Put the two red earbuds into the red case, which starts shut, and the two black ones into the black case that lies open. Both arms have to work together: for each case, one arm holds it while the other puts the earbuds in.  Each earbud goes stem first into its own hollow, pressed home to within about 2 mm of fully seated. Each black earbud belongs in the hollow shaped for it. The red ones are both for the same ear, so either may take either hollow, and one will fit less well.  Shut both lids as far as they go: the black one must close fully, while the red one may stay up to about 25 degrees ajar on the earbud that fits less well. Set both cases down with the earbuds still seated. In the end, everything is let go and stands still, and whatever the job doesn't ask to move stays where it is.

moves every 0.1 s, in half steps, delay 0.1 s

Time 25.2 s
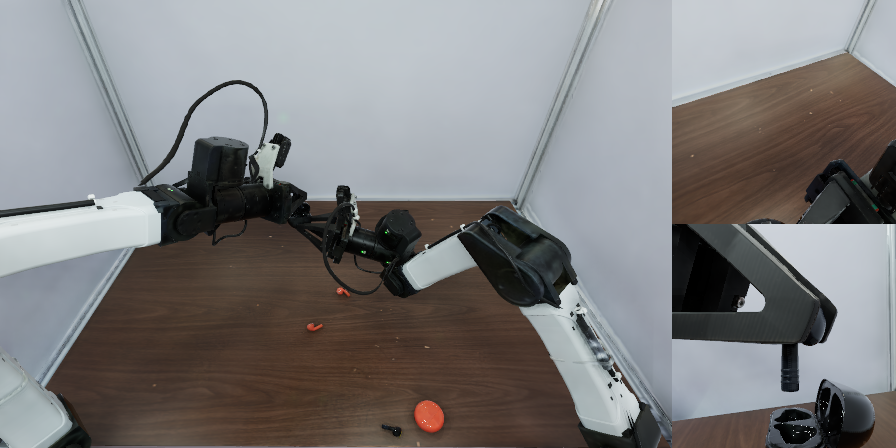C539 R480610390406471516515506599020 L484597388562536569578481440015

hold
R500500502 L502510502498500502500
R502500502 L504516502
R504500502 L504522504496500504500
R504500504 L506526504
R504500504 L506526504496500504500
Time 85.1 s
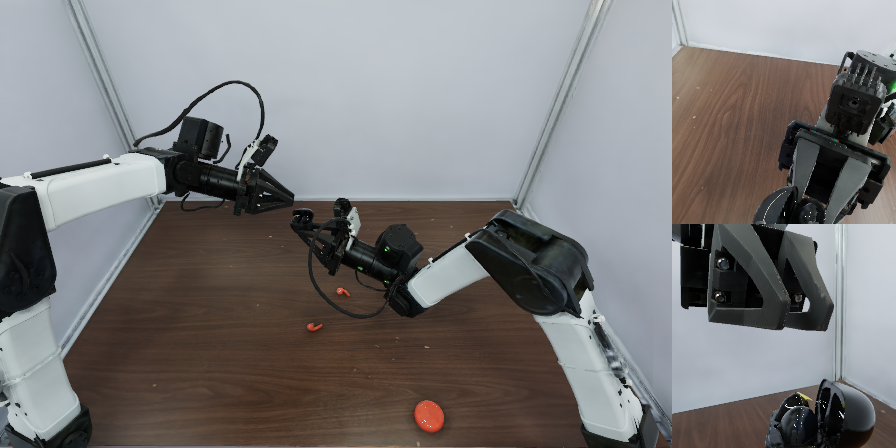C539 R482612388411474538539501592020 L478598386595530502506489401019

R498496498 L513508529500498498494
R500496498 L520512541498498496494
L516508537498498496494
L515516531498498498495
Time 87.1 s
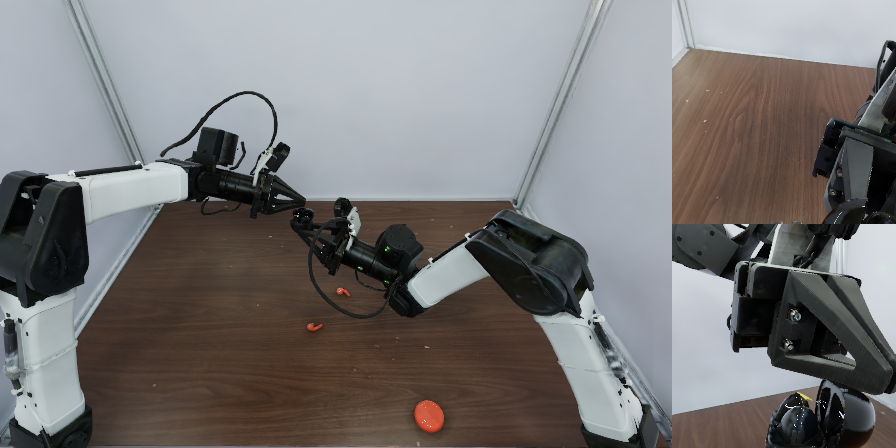C539 R482612388411473538539501592020 L483606394596527503506490401005

L502514502
L500508502
L498504502
hold
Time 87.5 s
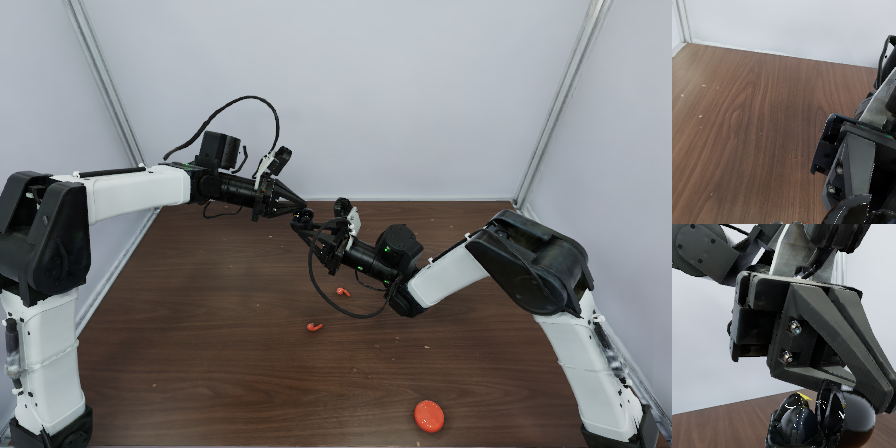C539 R482612388411473538539501592020 L483608393596528502506488401005

hold
hold
hold
R504500504 L502496498
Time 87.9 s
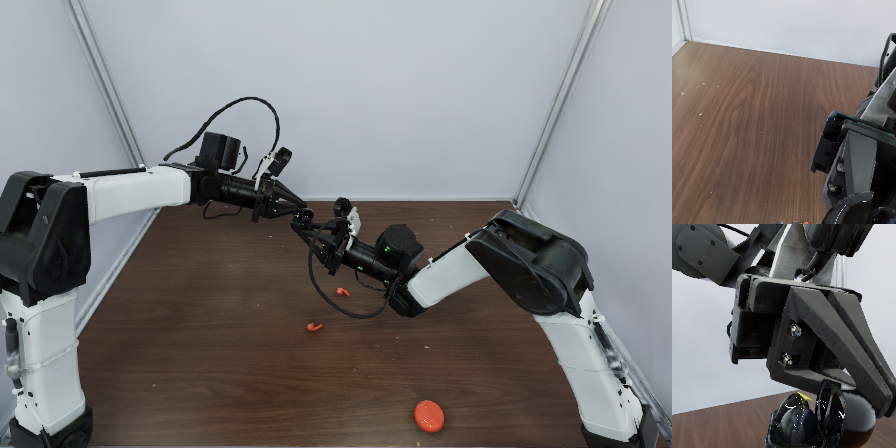C539 R482612388411473538539501592020 L483608393596528502506487401005

R508500508500502500490 L506494494502502500500
R511500513 L508490490
R515500519500504500490 L509486488
R519500521500506500490 L507482488502504498500
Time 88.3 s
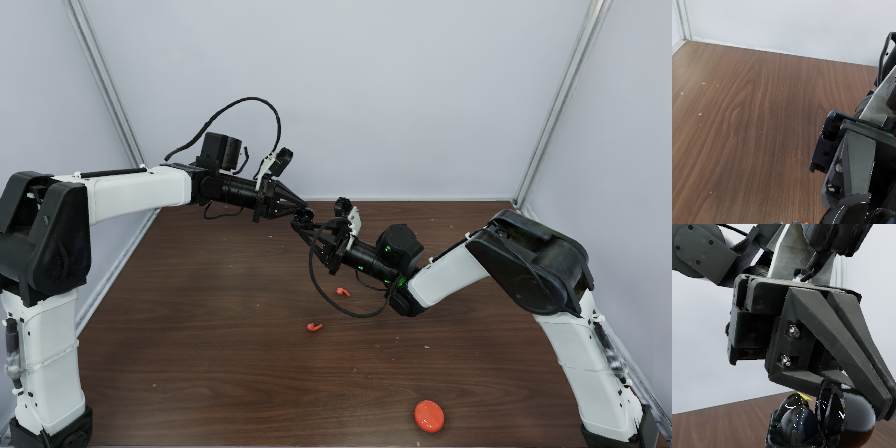C539 R482612388411473537539500592020 L484608393596528502506488401005

R519500523500508500490 L505478488
R521500527500508500490 L507476486504504496500
R525500529500510500490 L509474484504506496500
R525500531500510500490 L509472480504506496500
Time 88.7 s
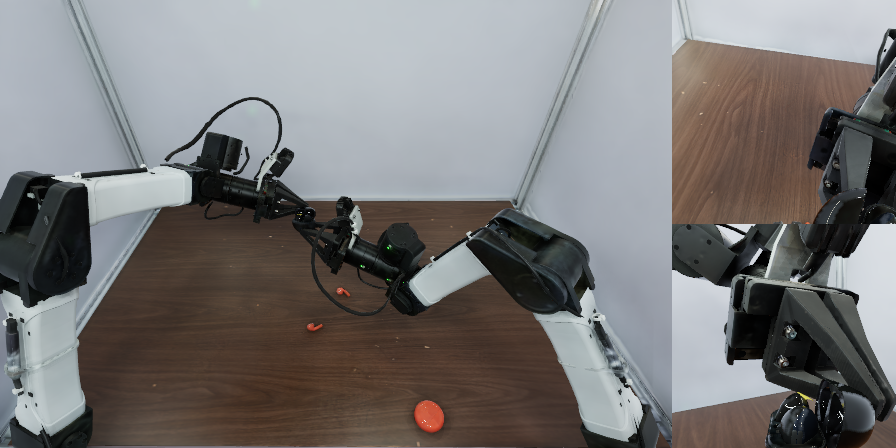C539 R483612389411473537538500592020 L484608393596529503507488401005

R525500531498510500490 L511472478502506496500
R525500531498512502490 L511472476502508496500
R525500531498512502490 L509470474502508496500
R523500529498512502490 L503466476502506496500
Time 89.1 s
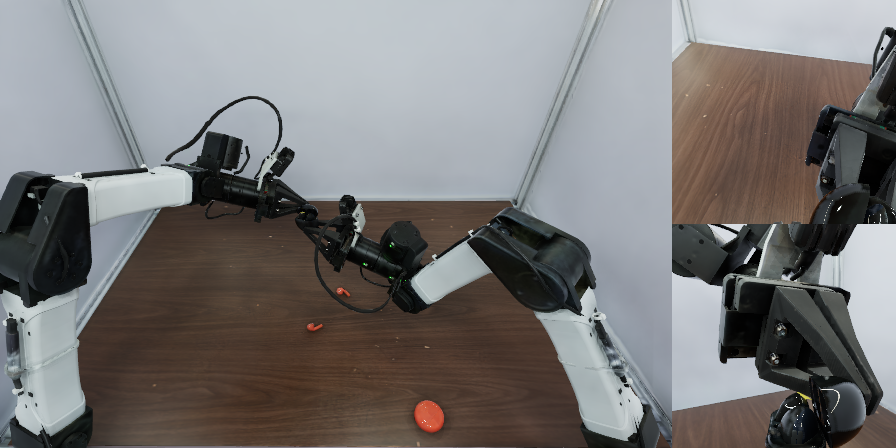C539 R485612390411473537539500592020 L484608394596529504507490401005

R521500529498512502490 L497460480504506494500
R519500525498510502490 L495458480504504494500
R515500521498510500490 L493454482504504494500
R509500514498508500490 L491448482506504494500
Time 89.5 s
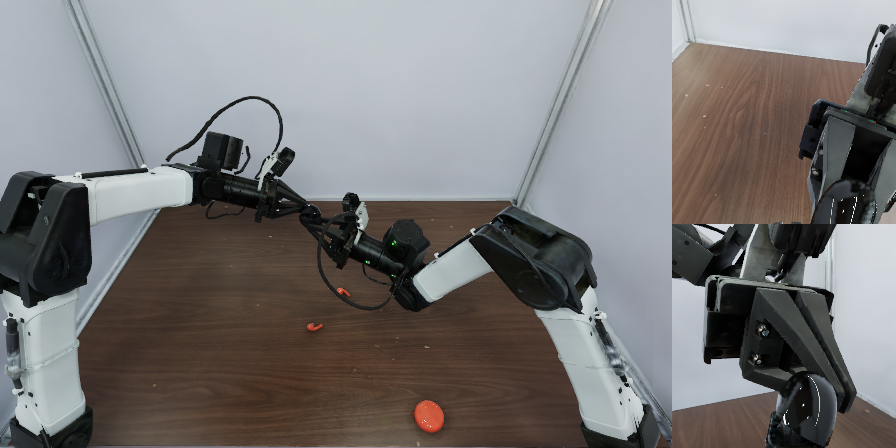C539 R486612392412473539541500591020 L484608394596529504507490401005

R507500512498506500490 L489444483506502494500
R507500512498506500490 L485442485508502492500
R508500510 L485442485508502492500
R506500510 L487448483506504494500
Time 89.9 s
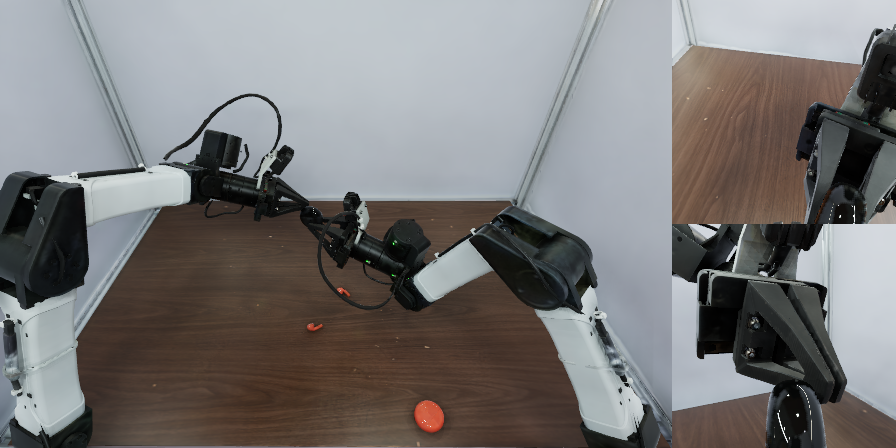C539 R487612393412473540542500591020 L484606393596528504507491401005

R506502508 L491454484504504494500
R504502506 L491462486504504494500
R504502506 L491462486502504494500
R504500504 L491462486502504494500
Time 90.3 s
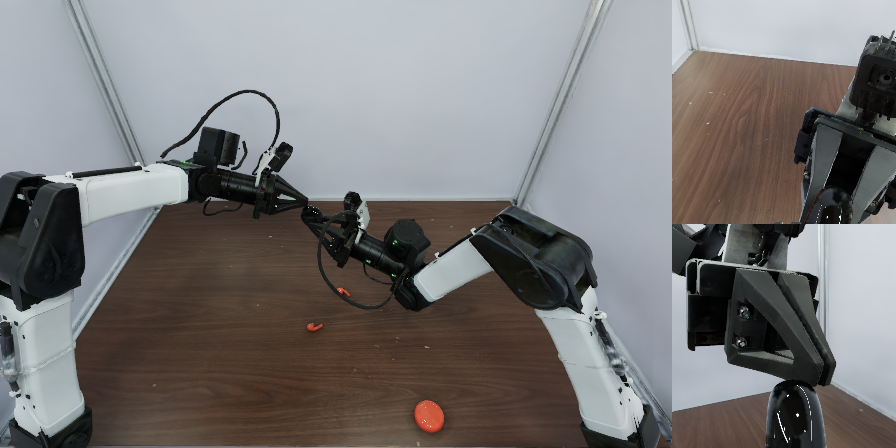C539 R487612394413473542543500590020 L484605393596528505507492401005

L493464486502504496500
R496498492 L492474490
R493498488 L496486496
R493496488
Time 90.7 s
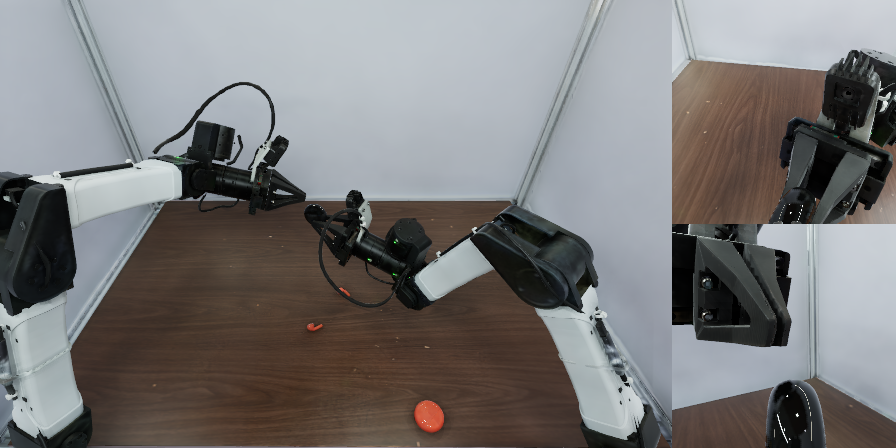C539 R489612396414474544546501589020 L483600391597526503505493400005

R493496488 L500500504
R492496490 L502498504
R496496492 L502498506
R496496494 L502500504
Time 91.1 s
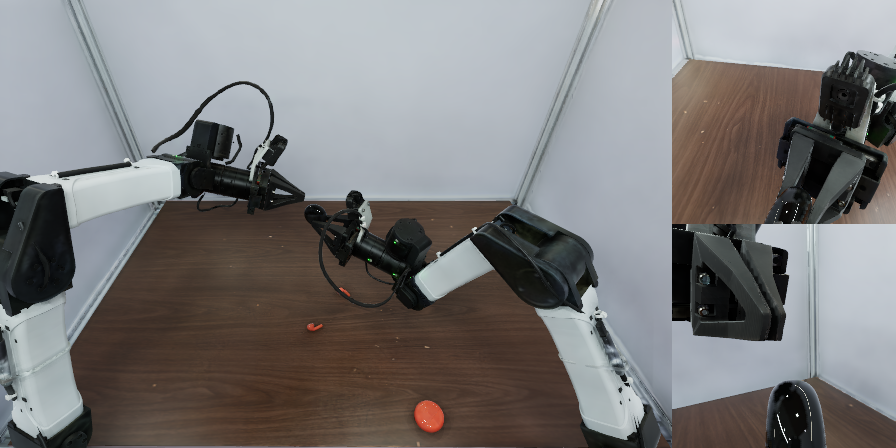C539 R489613396414474544546501589020 L483600391597526503505492400005

R496496494 L502504504
R496496496 L500508502
R498494498 L500508502
R498494498 L500508502
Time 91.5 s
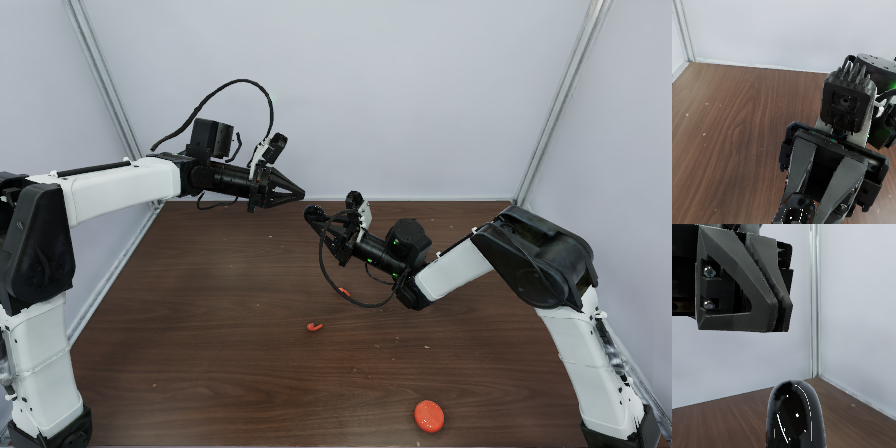C539 R488613395414474543545501589020 L483599391597525503505493400005

R500496500 L500508502
R500496500 L500508502
R500496500 L500508502
R500496500 L500508502
R500496500 L500508502
R500496500 L500508502
R500496500 L500508502
L502506502
L502506502
L502506502
L502506502
L500506502
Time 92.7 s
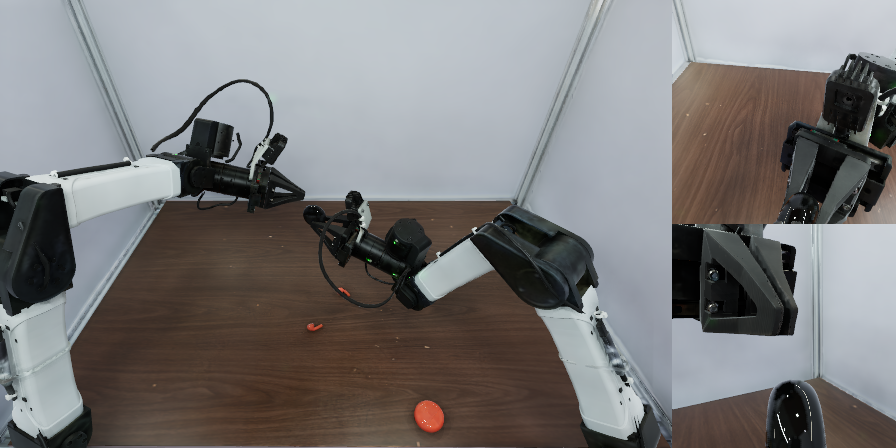C539 R488612395414474543544501590020 L483599391597525503505493400005

hold
hold
hold
R510508502504500492490 L492502492500490502533
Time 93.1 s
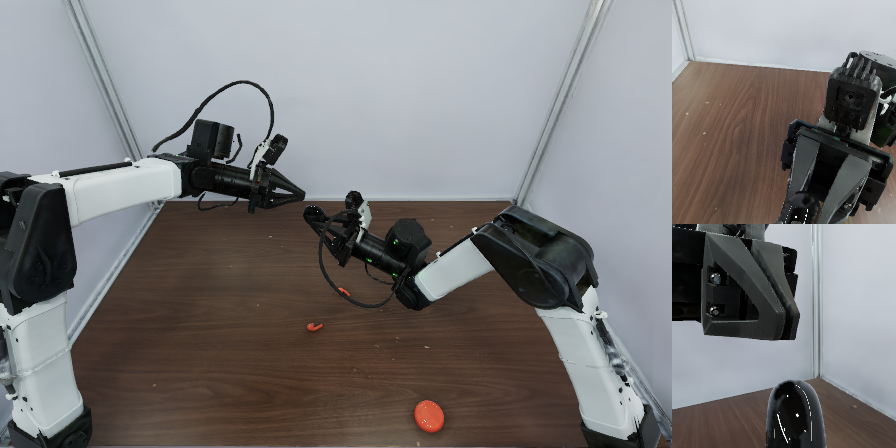C539 R488612395414474543544501590020 L483600391597526503505493400005

R520518505509502482490 L487502485498480506533
R544542510518506457490 L468498465495456514521
R565568515525508435490 L454468450499436518500
R587592526532512415490 L441444439505418522500
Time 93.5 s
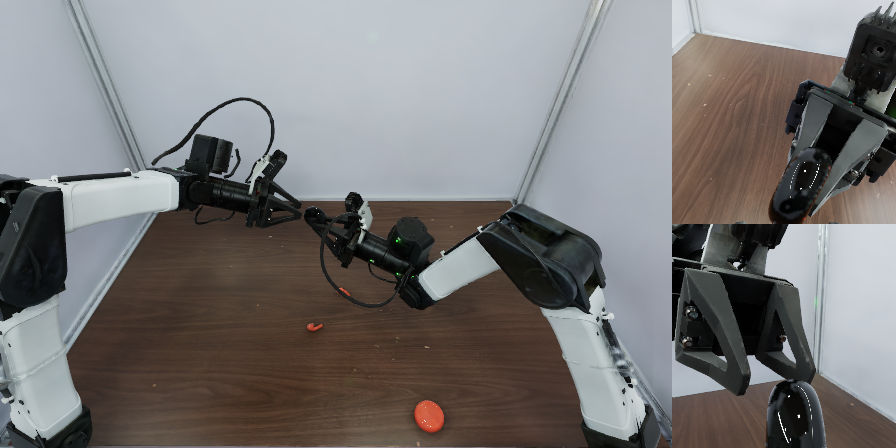C539 R490613394411479541544492590020 L479608388594533511516487402037

R593608528534512403490 L439436439507408524500
R593628524535512395490 L434456449503402524500
R591642516533510391490 L426484461495398526500
R595650514531508389490 L429504477491410524500
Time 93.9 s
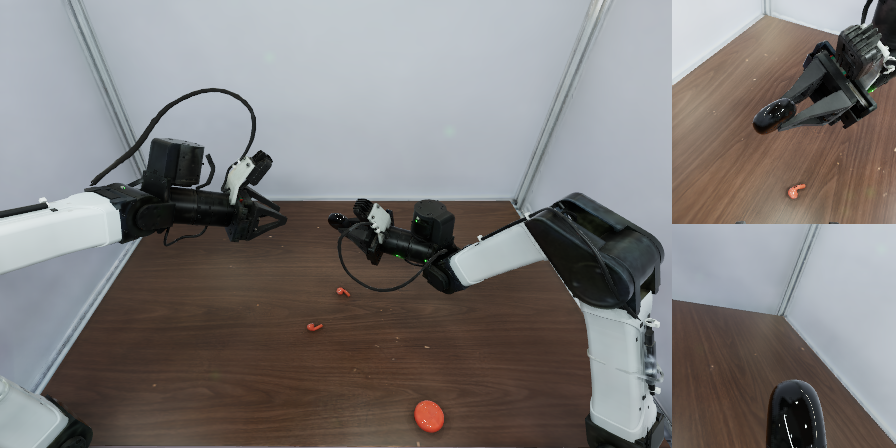C539 R503617398412501547543463582020 L474600376583540540545495411037

R603652517531512387490 L433512487489424520500
R611650519531514387490 L444512502491444514500
R617644519533514385490 L456510504494462510500
R615634517531514393490 L468502505498476504500
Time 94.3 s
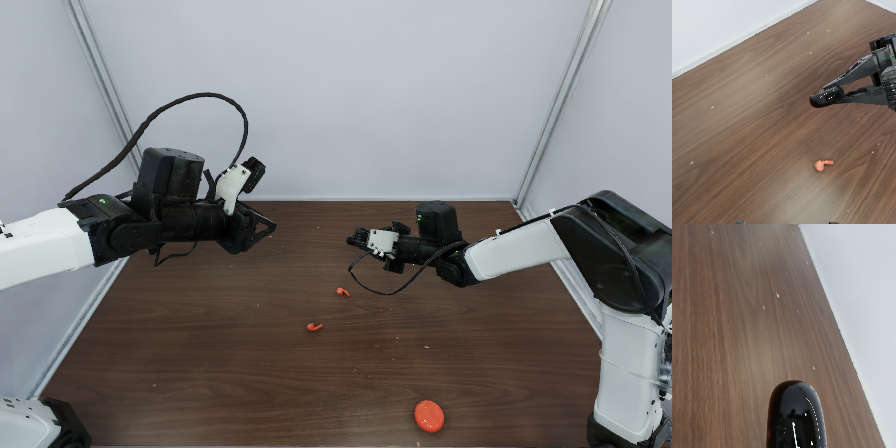C539 R515633400425536555518430569019 L468601371560550563573499431037

R613622519528514399490 L480494499500484502500
R593604514522512421490 L488490495500490498500
R573590513515510441490 L490488494502492498500
R552582508506506460490 L492486494502494498500
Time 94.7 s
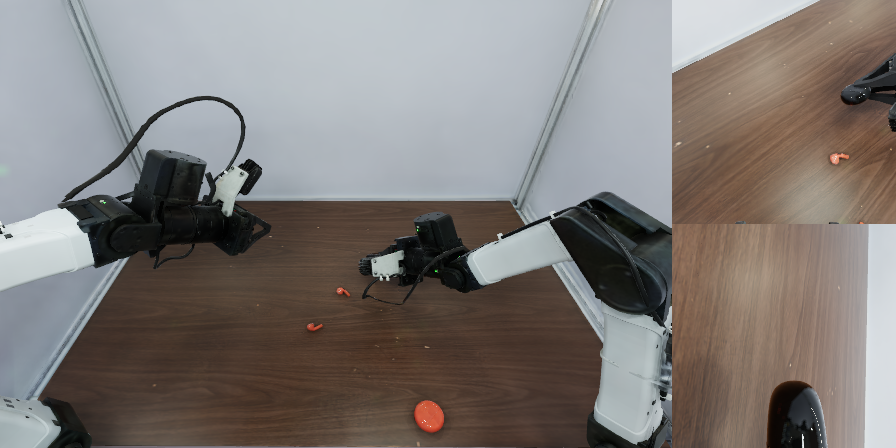C539 R526644402444552565491419558019 L466602372555552566577500436037

R536582504499504474490 L494488496
R526578499495504484490 L498496500
R522570499493504488490
R520558499494504492490
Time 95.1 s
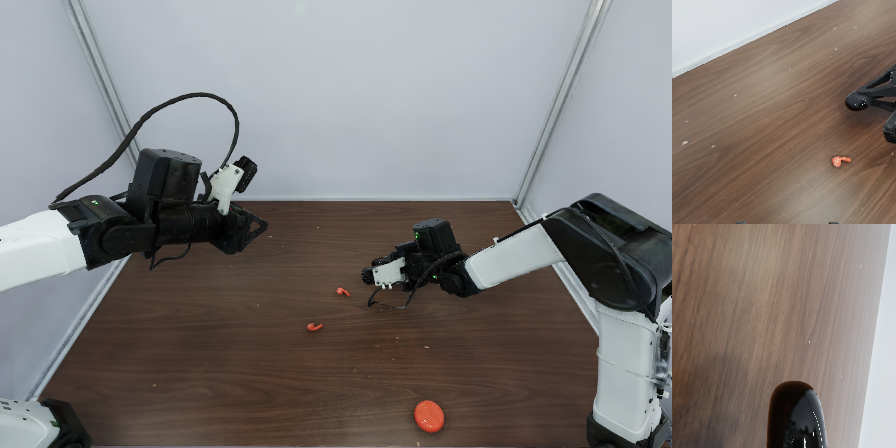C539 R530649402452556568481418554019 L465600371553551568579500438037

R518550499494504492490
R518548499494504494490
R518552497492504492490
R518552497492504492490
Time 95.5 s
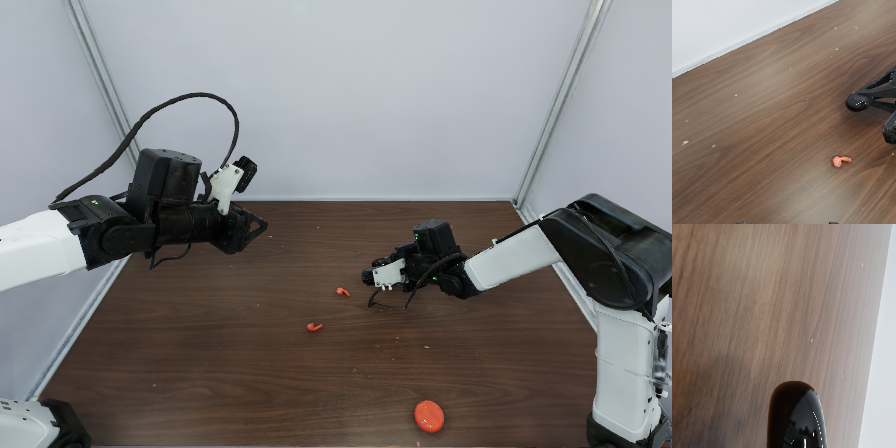C539 R530649403452555568481417553019 L465600371553551568579500439037

R518552497490504492490
R518548495492504492490
R514530497494502496490
R508510500
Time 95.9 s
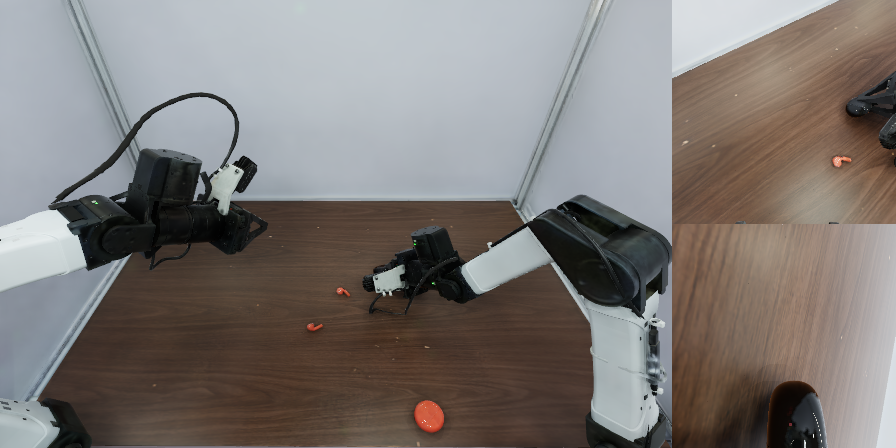C539 R531655402454558567479420556019 L465600371553551568579500439037

R506504502
R502504500
R500504498
R498504498
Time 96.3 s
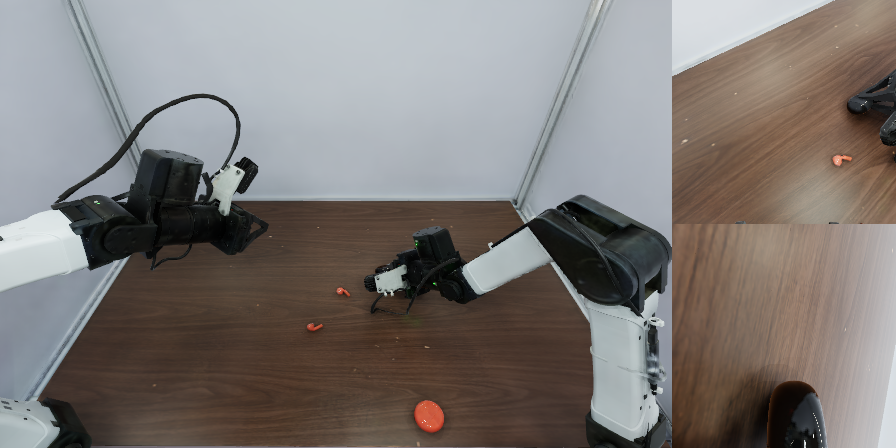C539 R532655403455558568480420556019 L465601372553551568579500439037

R498504498 L500496500
R498504498
R500504498
R500504498
R500504498
R500504498
R500504498
R500504498498500498514
R500504498498500498508
R500504498498500498506
R498496500
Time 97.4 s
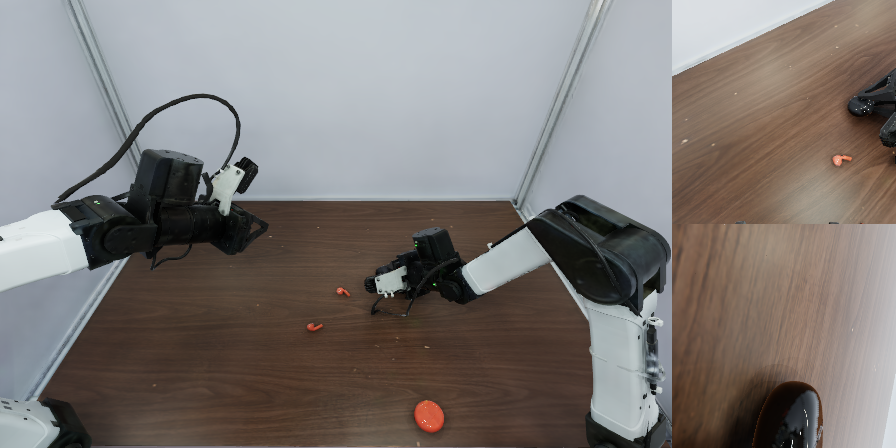C539 R532656402455559567479420557028 L465601372553551568579500439037

R498494502
R498494502
R498494502
R498492500502500502504
R500490496
R504490490502500502506
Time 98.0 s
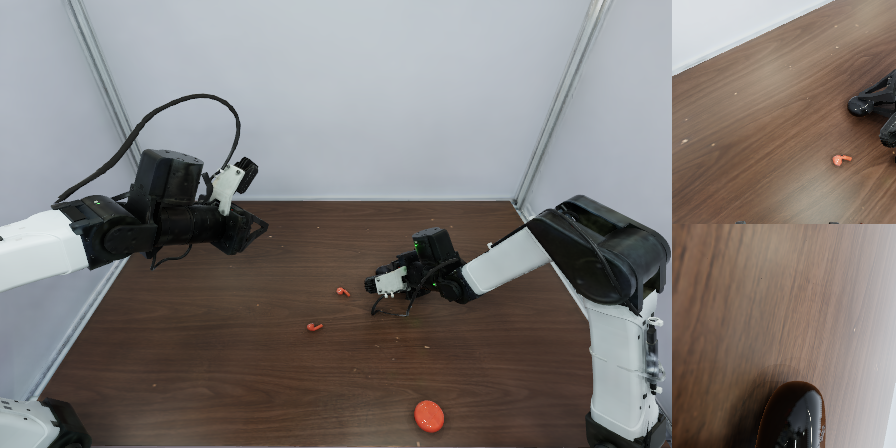C539 R532656402455559567479420557029 L465601372553551568579500439037

R509490482
R513490477
R517490471
R517488471
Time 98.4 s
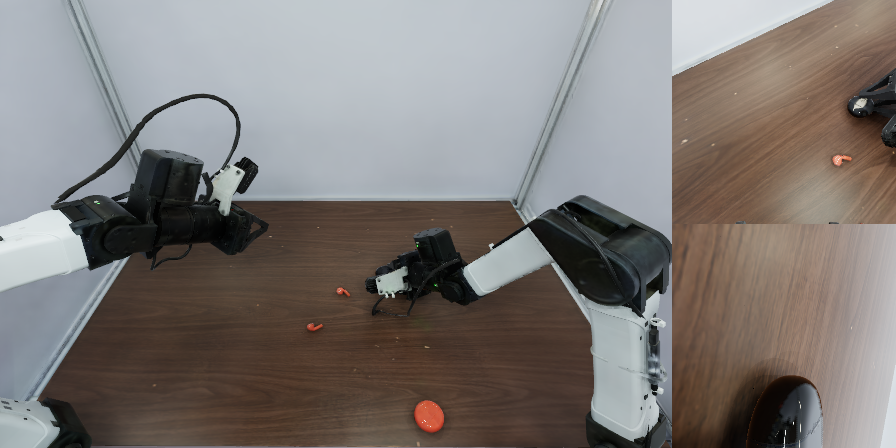C539 R533656401455559567479420556033 L465601372553551568579500439037

R515486471
R522472461
R530460449
R528446453502500502512
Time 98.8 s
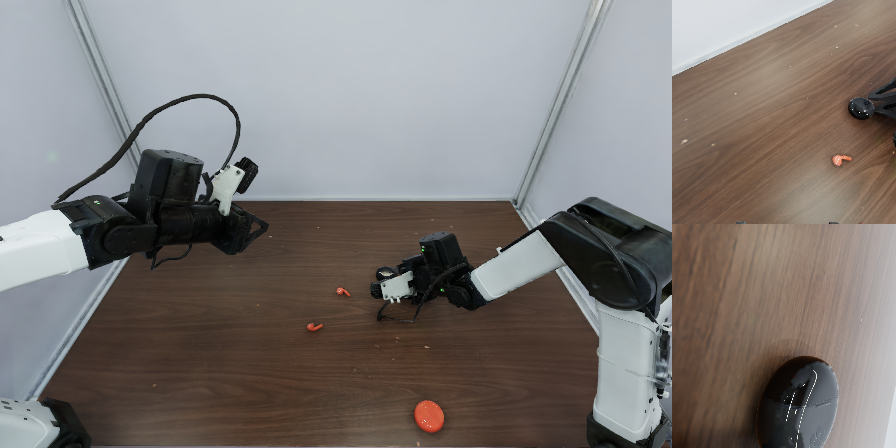C539 R536656397456561566478421558033 L465601372553551568579500439037

R519434467504500504512
R512422462502502504508
R516422447494502504500
R518444409478506505522
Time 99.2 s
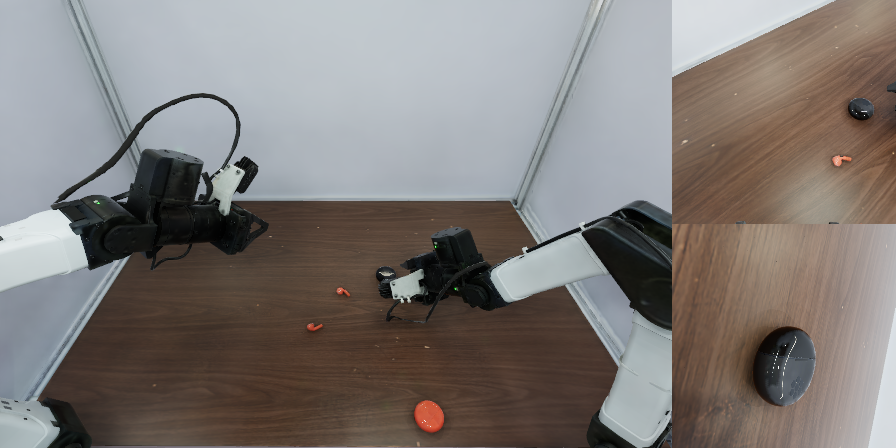C539 R539647392456560566478421557044 L465601372553551568579500439037

R515466385466508506521
R512502358450512508514
R515530345440516505500
R517542341434520505500
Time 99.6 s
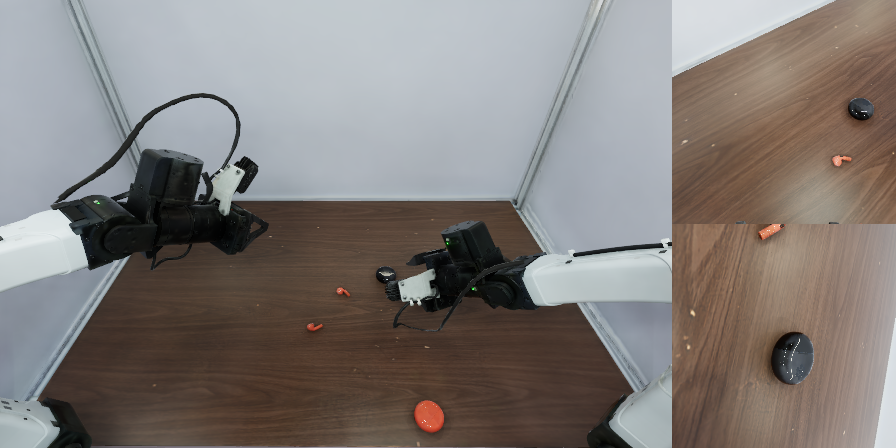C539 R539639377455567559481428567065 L465601372553551568579500439037

R519542339434522505500
R521538339432522505500
R521536339432522507500
R517534339432522507500
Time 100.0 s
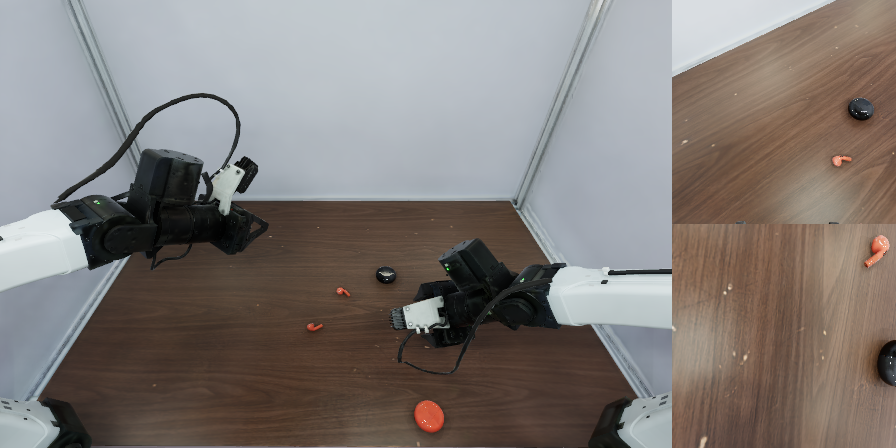C539 R540644355457580541487449585066 L465601372553551568579500439037

R515534335432522509500
R515532339432522507500
R515528345434522507500
R511522376444520506500
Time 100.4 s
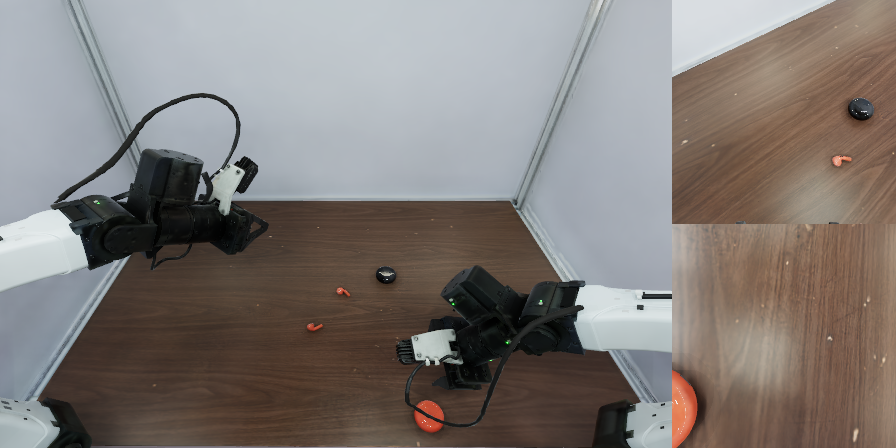C539 R542649333457588520494475597066 L465601372553551568579500439037

R510518402454518506500
R507514440470514505500
R506510462480510503500
R503504476488506503500
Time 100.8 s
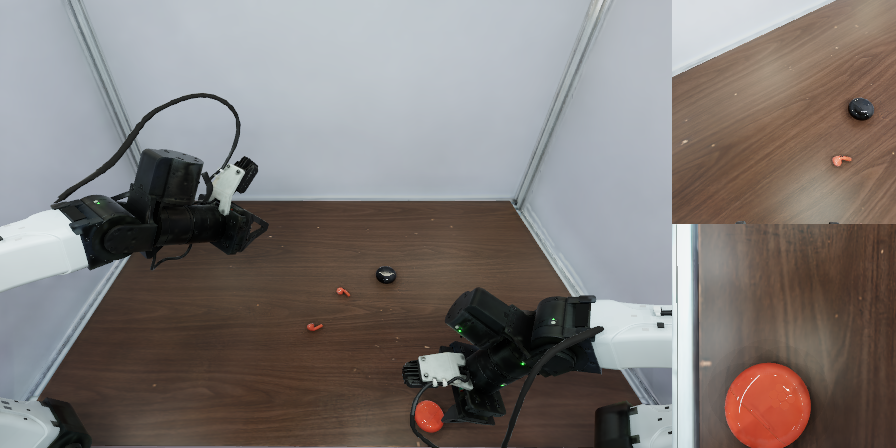C539 R543651320457590506501493600066 L465601372553551568579500439037

R501502484492504504500
R501502486492502504500
R501502486494502504500
R501502488494500504500
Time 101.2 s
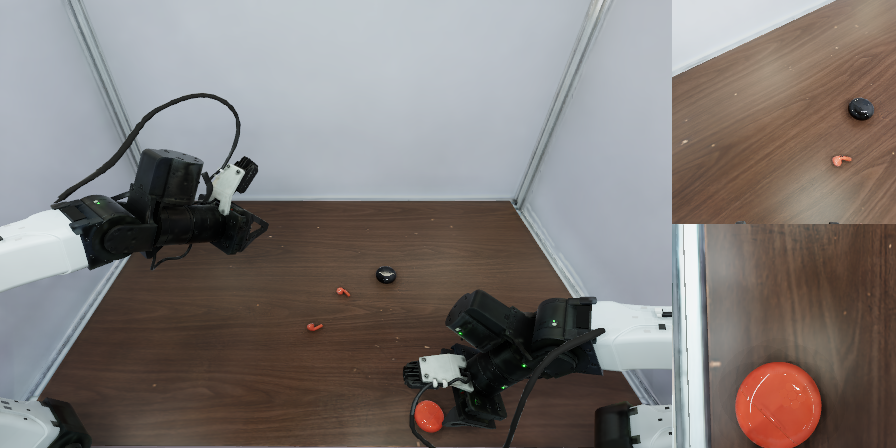C539 R543651319457590505503496600066 L465601372553551568579500439037

R500502492
hold
hold
hold
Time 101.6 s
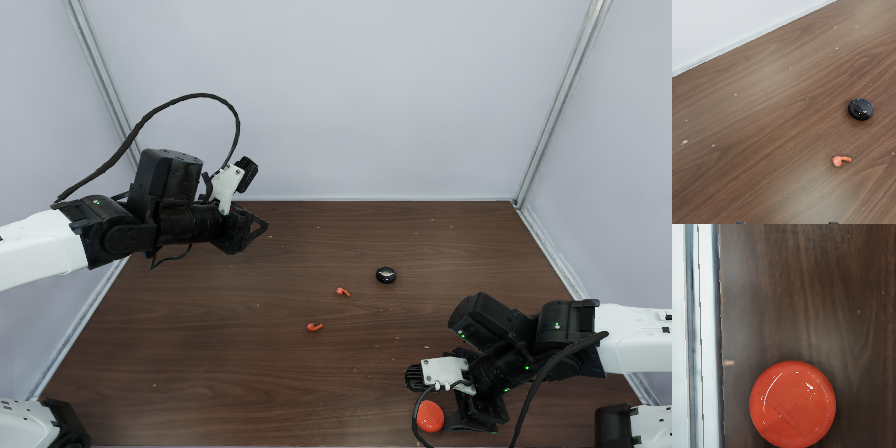C539 R543652317456590503503499600066 L465600372553551568579500439037

hold
hold
R492514504
R486528503502498500500
R482536505
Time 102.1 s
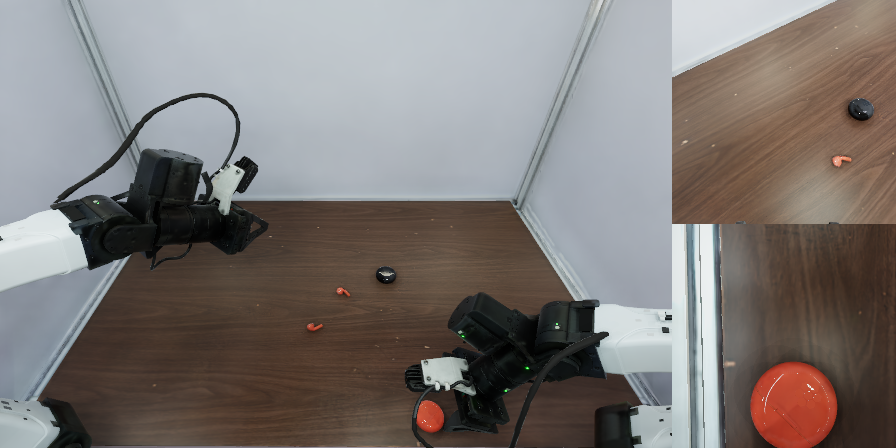C539 R543652317455589502503499600066 L465600372553551568579500439037

R482536505
R480526507
R480520509
R482518507
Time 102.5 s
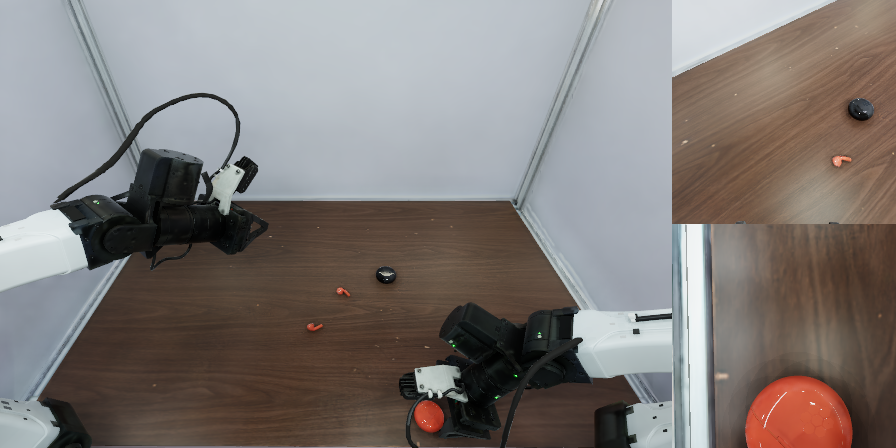C539 R542658317456590501502500600066 L465600372553551568579500439037

R486514507
R488514507
R488514507
R488518505
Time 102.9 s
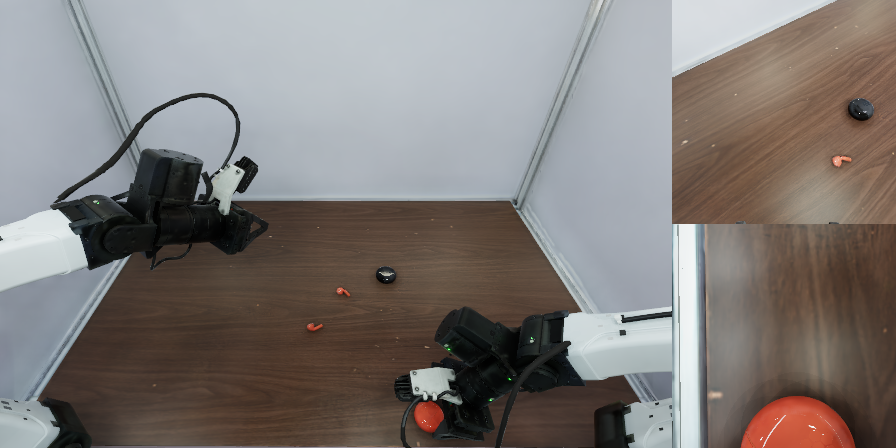C539 R540660317455589501502499600066 L465600372553551568579500439037

R492514506
R494508506
R496504508
R498504506
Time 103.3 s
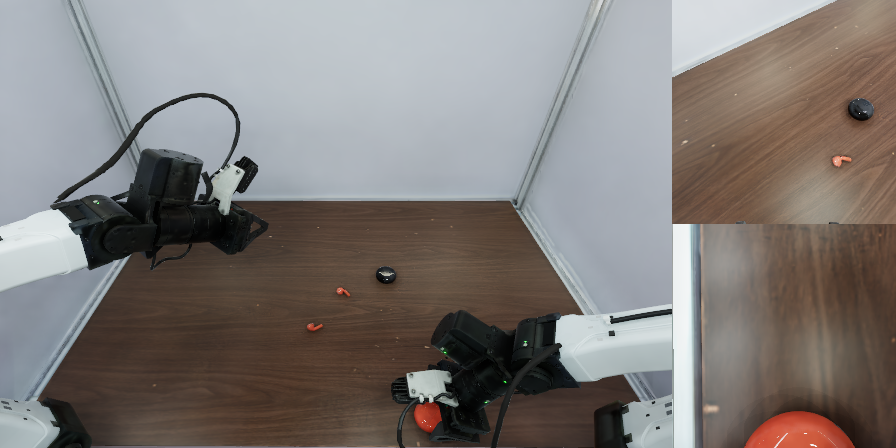C539 R539662317455589501501499600066 L465600372553551568579500439037

R500504506
R500504506
R502504504
R502504504
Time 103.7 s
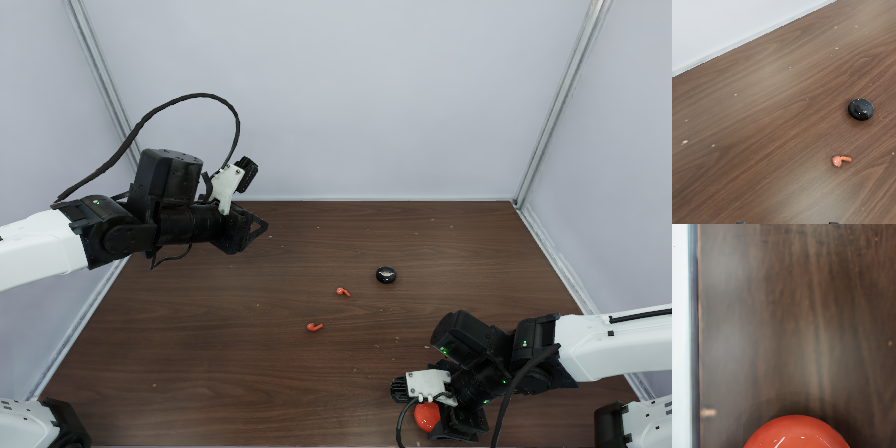C539 R539662318455589502502499600066 L465600372553551568579500439037

hold
hold
hold
hold
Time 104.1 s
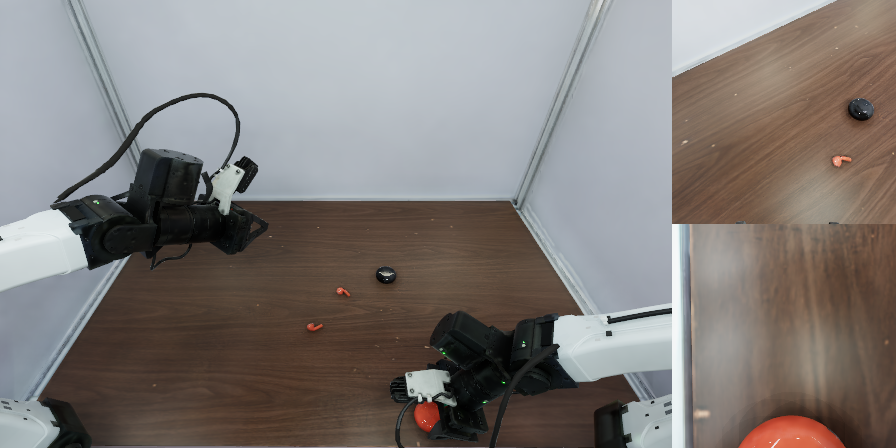C539 R539662318455589503502498600066 L465600372553551568579500439037

hold
R500500500500498500495
R500500500500498500495
R500500500500498500492
R500500500500498500492
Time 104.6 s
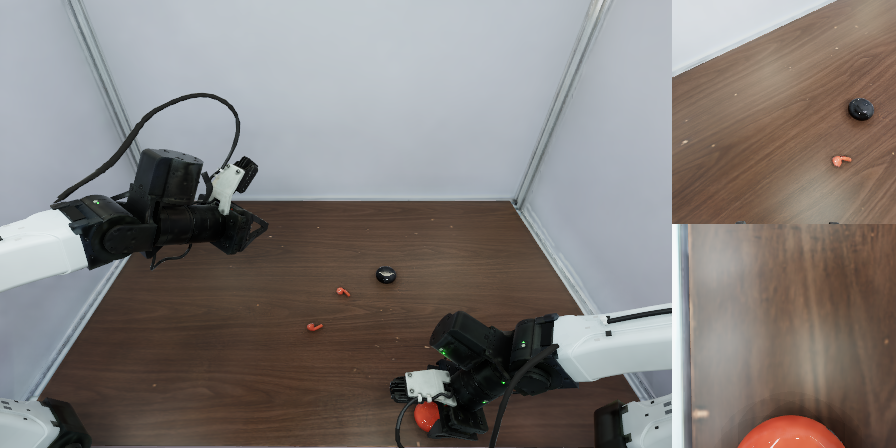C539 R539662318455589503502498600061 L465600372553551568579500439037

R500500500500498500492
R500500498500498500492
R500498498500498500492
R498498498500498500492
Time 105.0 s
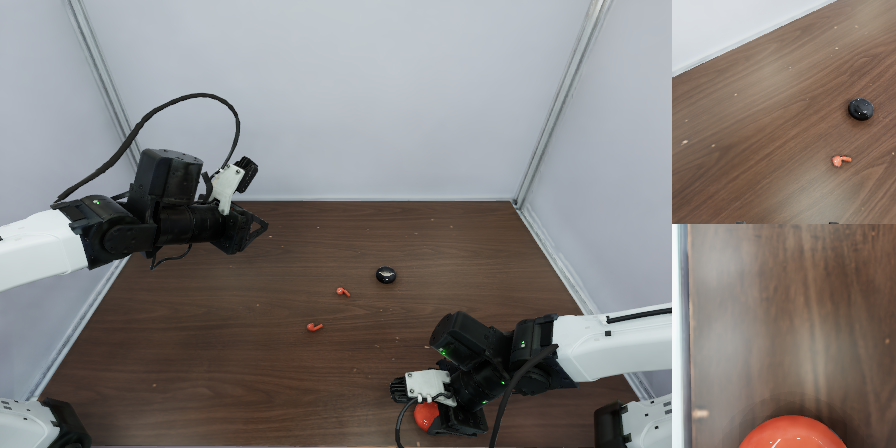C539 R539662318456590503502498600051 L465600372553551568579500439037

R500498500500498500492
R500498500500498500495
R500498500500500500495
R496484502498500500506 L506508496510508502500
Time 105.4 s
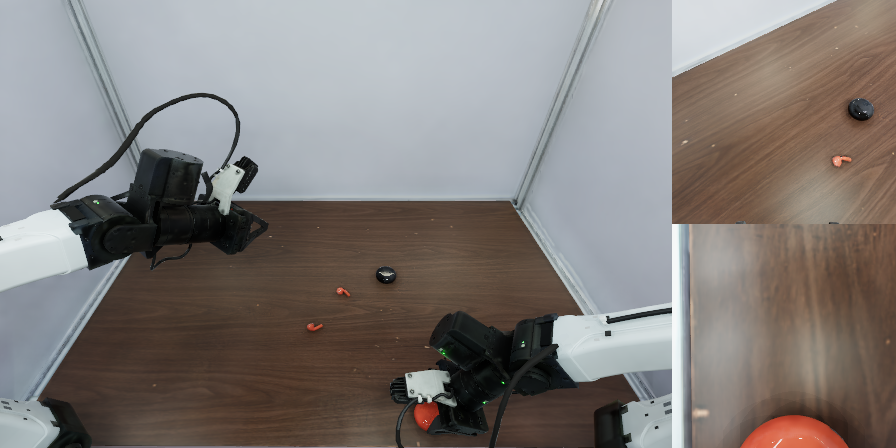C539 R539662318456590503501498600049 L465600372553551568579500439037

R496470504 L514514493518516503500
R483446527494504502500 L531532485542532508500
R468422549490508504500 L545550476560546513500
R448410580486514505500 L563560471577562515500
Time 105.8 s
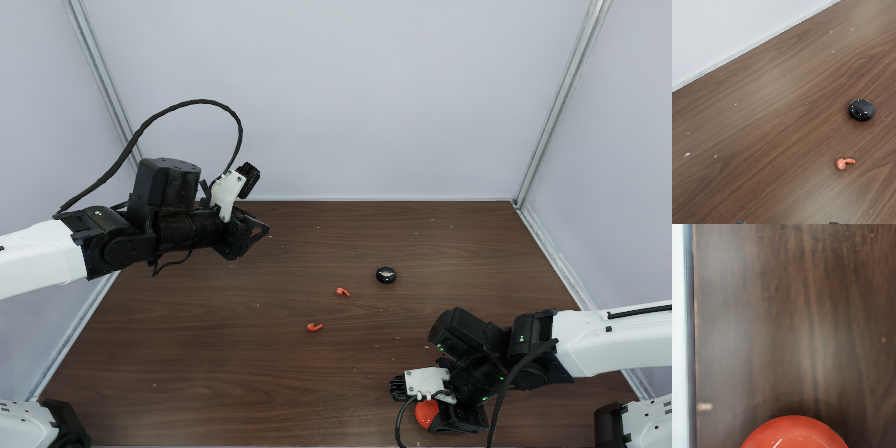C539 R538659320457590502502499600049 L466604370556546569574508433037

R442418592480514503500 L573548471589570514500
R444432594472514499500 L581532472600576510500
R448436592470514499500 L586532468604580511500
R446432590468514501500 L584532462606582511500
